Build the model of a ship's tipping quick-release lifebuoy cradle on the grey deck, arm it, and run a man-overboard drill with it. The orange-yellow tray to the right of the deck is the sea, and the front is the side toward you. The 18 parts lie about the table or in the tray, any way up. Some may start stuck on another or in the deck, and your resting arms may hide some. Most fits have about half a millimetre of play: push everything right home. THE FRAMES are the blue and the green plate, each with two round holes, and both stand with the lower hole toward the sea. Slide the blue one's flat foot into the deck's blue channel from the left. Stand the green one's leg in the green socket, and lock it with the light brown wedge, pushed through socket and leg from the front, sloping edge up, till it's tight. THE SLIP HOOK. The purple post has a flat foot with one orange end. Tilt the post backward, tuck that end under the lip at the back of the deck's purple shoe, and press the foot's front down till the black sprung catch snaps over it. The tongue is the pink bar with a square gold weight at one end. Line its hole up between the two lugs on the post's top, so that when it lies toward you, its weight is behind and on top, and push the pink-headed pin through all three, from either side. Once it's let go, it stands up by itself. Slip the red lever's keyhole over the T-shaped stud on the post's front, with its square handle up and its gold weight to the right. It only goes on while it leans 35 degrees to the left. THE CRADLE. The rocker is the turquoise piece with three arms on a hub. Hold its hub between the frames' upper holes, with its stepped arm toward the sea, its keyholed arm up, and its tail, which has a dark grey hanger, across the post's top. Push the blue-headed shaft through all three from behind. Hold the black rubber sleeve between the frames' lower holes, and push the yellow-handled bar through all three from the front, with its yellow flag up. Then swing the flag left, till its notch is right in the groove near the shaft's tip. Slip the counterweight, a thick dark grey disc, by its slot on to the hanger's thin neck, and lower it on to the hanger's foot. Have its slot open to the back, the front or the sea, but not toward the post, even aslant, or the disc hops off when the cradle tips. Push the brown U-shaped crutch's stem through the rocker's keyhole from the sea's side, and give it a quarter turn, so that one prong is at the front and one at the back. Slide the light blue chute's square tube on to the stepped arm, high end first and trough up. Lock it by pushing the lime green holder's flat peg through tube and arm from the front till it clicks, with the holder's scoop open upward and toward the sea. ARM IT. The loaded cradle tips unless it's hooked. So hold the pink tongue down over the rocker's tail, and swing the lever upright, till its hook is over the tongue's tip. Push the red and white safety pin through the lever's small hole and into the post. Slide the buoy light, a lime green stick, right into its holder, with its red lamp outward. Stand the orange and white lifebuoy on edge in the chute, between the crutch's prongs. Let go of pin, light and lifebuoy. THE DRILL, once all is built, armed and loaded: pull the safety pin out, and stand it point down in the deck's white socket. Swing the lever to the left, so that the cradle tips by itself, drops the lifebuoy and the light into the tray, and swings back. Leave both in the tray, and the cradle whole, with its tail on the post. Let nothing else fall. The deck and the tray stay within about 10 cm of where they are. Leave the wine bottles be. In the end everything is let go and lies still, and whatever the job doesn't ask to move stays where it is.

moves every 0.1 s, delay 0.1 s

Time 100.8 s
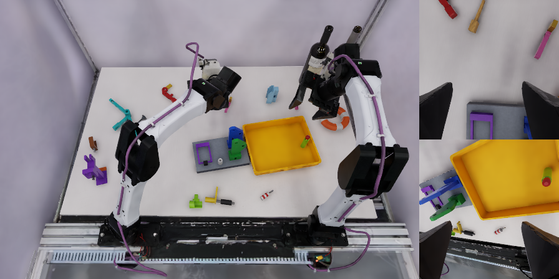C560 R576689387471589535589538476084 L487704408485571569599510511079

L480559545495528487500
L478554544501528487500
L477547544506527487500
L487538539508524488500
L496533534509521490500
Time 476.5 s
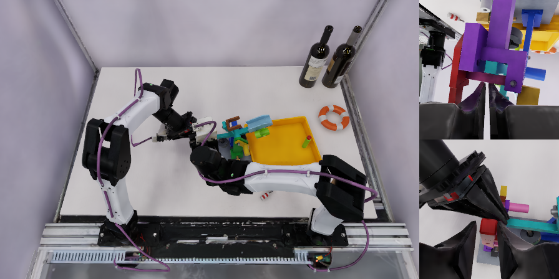C560 R492691370473524593596500527025 L495703368564575481515513598000

R502501500
hold
hold
hold
hold
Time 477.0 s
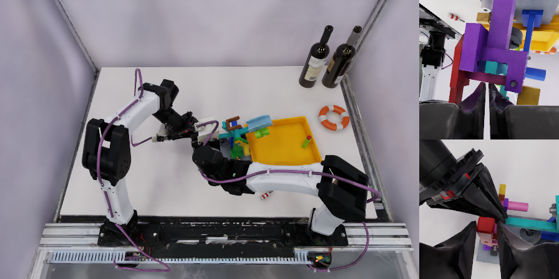C560 R493691370472524593596502528025 L495703368564575481515513598000

R501497493500500500508 L500500500
R501494487500499500508 L500499500501499500500
R504489482500499499506
R507487481 L500500500
R508486486499501493500
R509486494498502489500 L499500502
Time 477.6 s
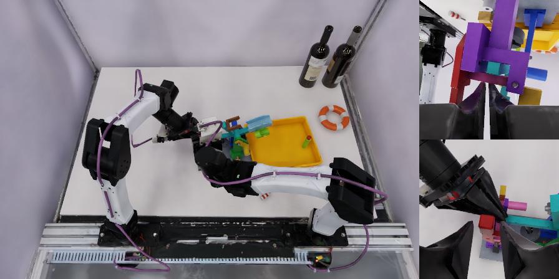C560 R494686366470523593595504529032 L496703368565574480514514598000

R510485508497502485500 L498499503
R510481519497502484500 L497498503
R512482526496501482500 L495492504
R514486530495500479500 L493486505503501501500
R518488534492498474500 L496479503506506501500
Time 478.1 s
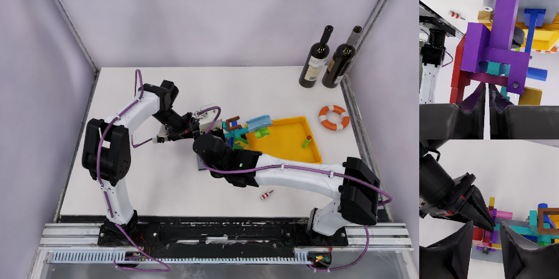C560 R498676373476528593597496526032 L495703367564574480514514598000

R521490536489497470500 L499472502509510502500
R535486541485496466500 L507470501513514501500
R547482543482495463500 L514472499516518500500
R561483535478493463500 L519478494516520500500
R570486526474491463500 L522480492516522500500
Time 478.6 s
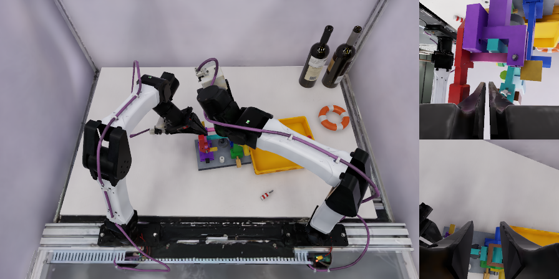C560 R510661392487541590594475525032 L496697367557580481526504596000

R576495511471489465500 L521480493517522499500
R577500501469488468500 L519479494517522499500
R573514491468488472500 L519480494517522499500
R568523487468488476500 L519480493517522499500
R559546489468488480500 L520481492517523498500
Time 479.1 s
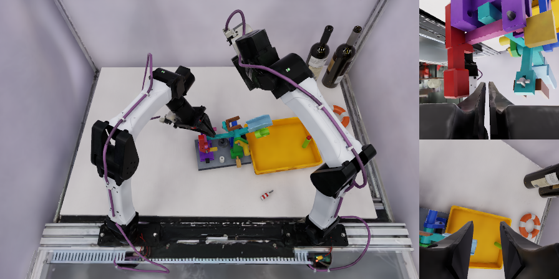C560 R540652400498564577584459537032 L502693363550585481549490587000

R552561495468488484500 L520481490518523498500
R549576500469487488500 L521480489519525498500
R549580501470487492500 L522480488520526498500
R549576498474487498500 L524481487522529498500
R547565496479488503500 L525484485523532499500
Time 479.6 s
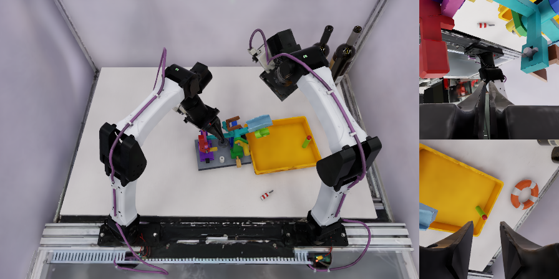C560 R564681399505589545575467556032 L508689358543589484571477566000

R544559490483488508500 L527490484526535499500
R542555485486488510500 L529494483528538499500
R538551479488488513500 L533503483530541499500
R534549477490489514500 L539508485533544497500
R523540479493489514500 L543516488534545496500
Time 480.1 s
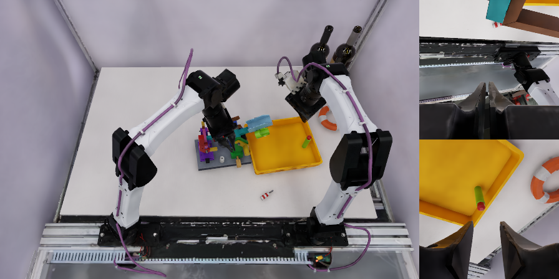C560 R583704392497597525576486564032 L515691349534593489591470527000

R515532481495490513500 L546522492534544495500
R502516489499491509500 L544529494532540495500
R495505496501492507500 L542533497529536495500
R492498499502493504500 L541535497528534494500
R492497499501494503500 L543533496528533492500
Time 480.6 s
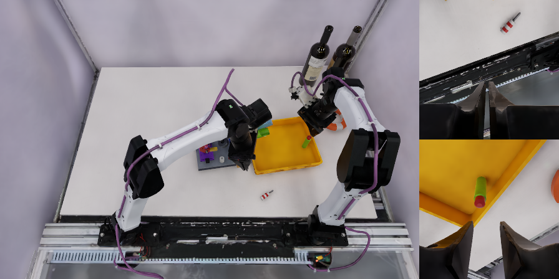C560 R590715386485597519574498567032 L525705340529596502591474467000

R493499497499495503500 L543533493528533491500
R493500496498496503500 L545530490528533490500
R494500496498496502500 L546528486529534489500
R495500495498497501500 L547527484530535488500
R497500496 L543526487527531487500
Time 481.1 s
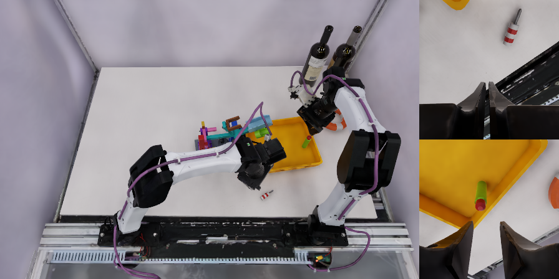C560 R589715387483596520571498570032 L532725331529595514569489429000

R499500496 L541522491524527487500
R500500498 L538507504516515486500
L535495513510507486500
L531489515506502488500
L525489511504502490500
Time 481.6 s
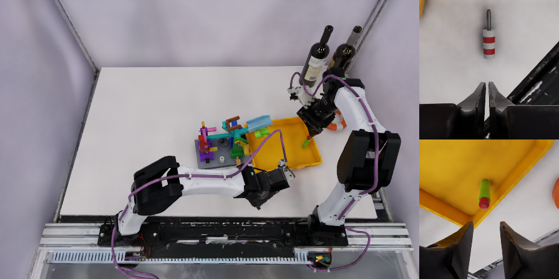C560 R589715385482597518571500570032 L537734328537591521553498415000

L521490510503501492500
L521490509503501492500
L521489509503501492500
L521489509503501492500
L519489508502501492500
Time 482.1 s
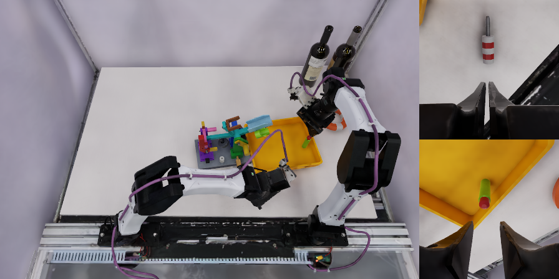C560 R589715385482597518571500570032 L538734328538590521552498415000

L517488507502501493500
L513490505502501494500
L508493501501501497500
L502497499
L499499498
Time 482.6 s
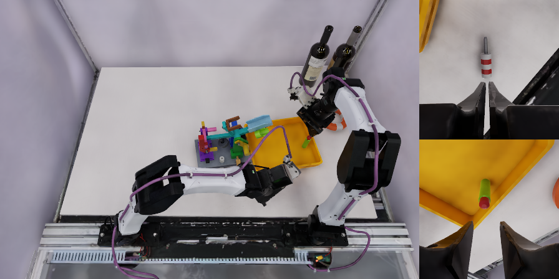C560 R589715385482597518571500570032 L543732331544587523552497414000

L498500498
L498501498
L498501498
L498501498
L498501498
L498501498
L498501498
L498500499
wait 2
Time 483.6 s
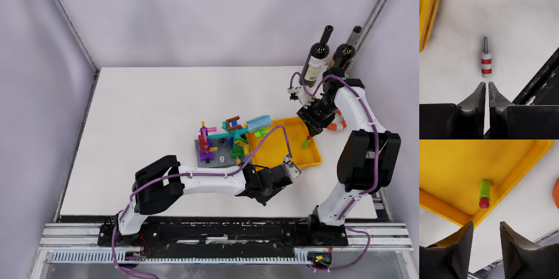C560 R589715386482597518571500570032 L542732331543587523552497414000

hold
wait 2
L501502500500499499529
L502504501500499499529
L504511502500499499525
L505518504
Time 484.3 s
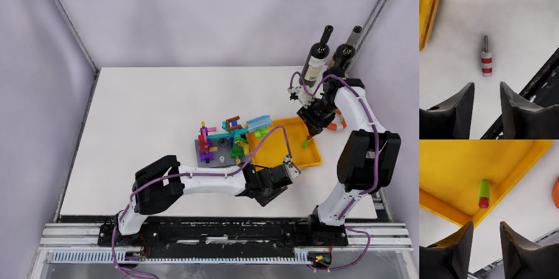C560 R589715386482597518571500570032 L542732331543587523552497414028

L506525504500498499500
L506530504
L504527503
L502522503
L500516503
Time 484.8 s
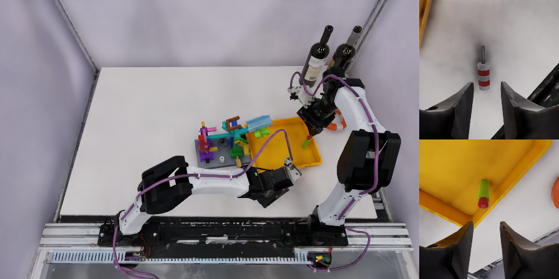C560 R589715386482597518571499570032 L545738331543587523552497414028

L498513502
L496513502
L495513502
L494513501
L494513501
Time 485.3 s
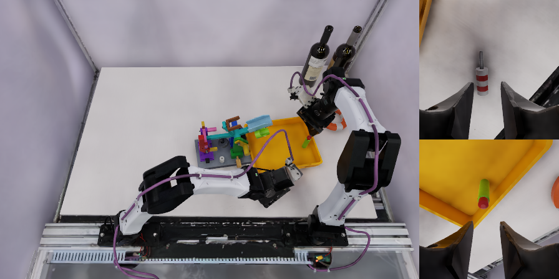C560 R589715386482597518571499570032 L546738331545586524551497414028

L494513501
L496509502
L498504502
L499501502
hold
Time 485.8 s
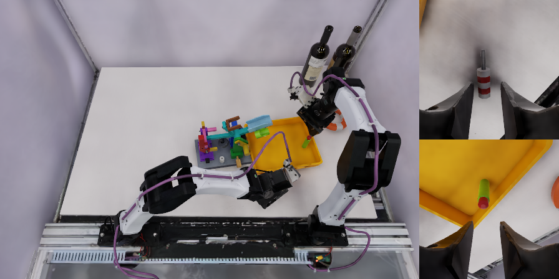C560 R589715386482597519571499570032 L545741332544587524552497415028

hold
L498501500
L498501500
L498500500
L498500500
L498501500
L498501500
L498501500
L498500500500500501471
L498500500500500501471
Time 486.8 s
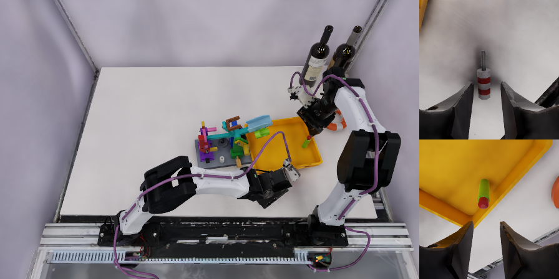C560 R589715386482597519571499570032 L545741332544586524553496415019

L498500500500500501481
L498501500500500501488
L498500500500500501488
L498500500500500501488
L498501500
L498501500
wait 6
L498487501499499500490
L497474502499498499490
L488453509497491494490
L480432514496484489490
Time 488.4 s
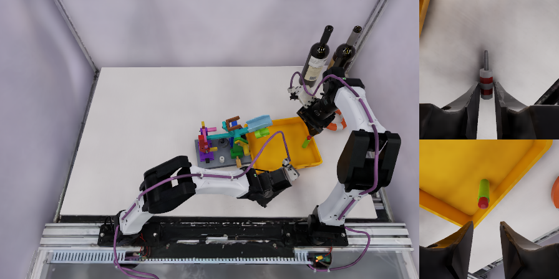C560 R589715386482597519571499570032 L541741332540589524554498416013

L469414522494473480490
L461405526493466472490
L454416524492462469490
L452431521492461468490
L449451515490460466490
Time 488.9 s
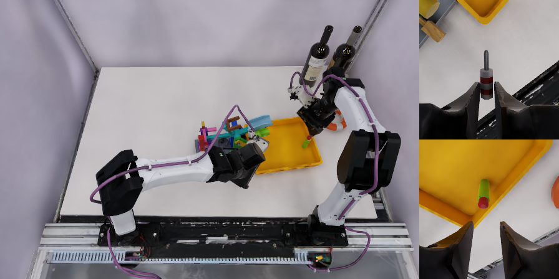C560 R589715386482597519571499570032 L520715340546581535580478445013

L447463513490459464490
L453474512492461463490
L463479512494464461490
L475484513497469463490
L480489515497472465490
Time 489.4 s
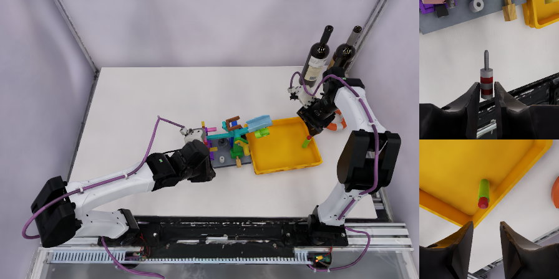C560 R589715386482597519571499570032 L493715341547573550586450492013

L493485519500480470490
L504480522502488475490
L515475524504496480490
L519474524505501485490
L520476519505504488490
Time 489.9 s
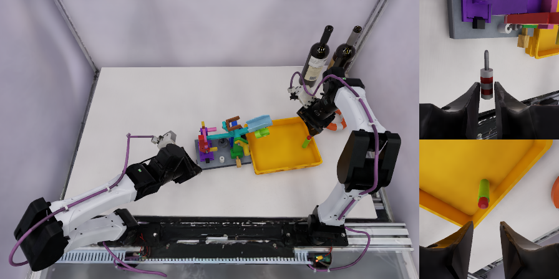C560 R589715386482597519571499570032 L486717346546567559576436512013

L520476515506505490490
L521472511508506490490
L521470510509506489490
L521470510509505490490
L520470510508505490490
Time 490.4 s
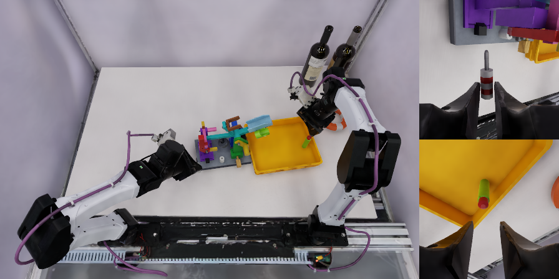C560 R589715386482597519571499570032 L486718348547567557575436514013

L519471510508504490490
L518472509508504491490
L515476509507503492490
L510483506505502495490
L505491503503501497490
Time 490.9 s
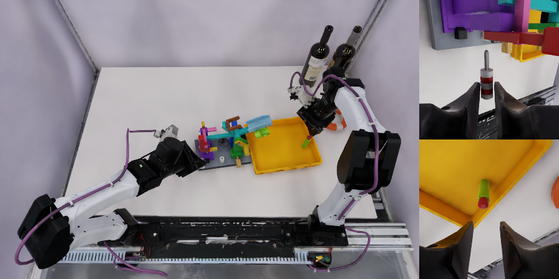C560 R589715386482597519571499570032 L491712350554560559571430507013

L501497501
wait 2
L499501499
L499501499
L499502499
L499502499
L499502499
L499502499
L499502499
L499501501
L499501503499501500490
L499501504
L500502505
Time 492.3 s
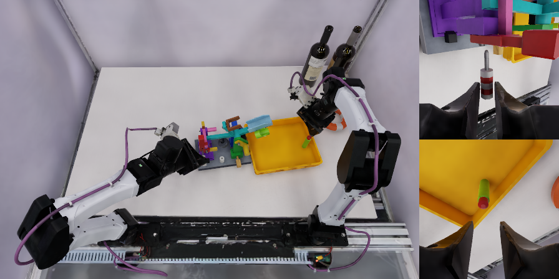C560 R589715386482597519571499570032 L491711351555558560569428506013

L501502504
L502501503
L502499502
L502498503
L502498503
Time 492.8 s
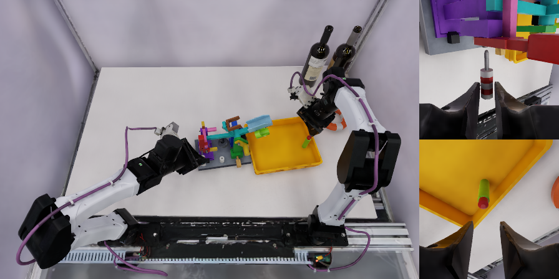C560 R589715386482597519571499570032 L491712351555559559570429506013

L502498503
L502498503
L502498502
L501499501
hold
hold
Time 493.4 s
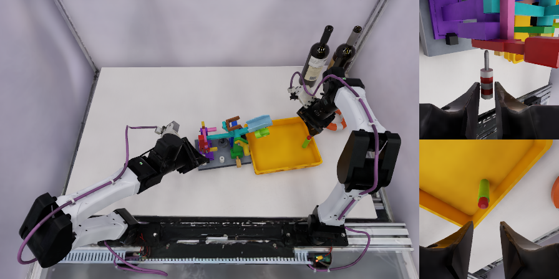C560 R589715386482597519571499570032 L492712352555559559570429506013

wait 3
L499501501
L499501502
L499501504
L499501506500500501490
L500500505
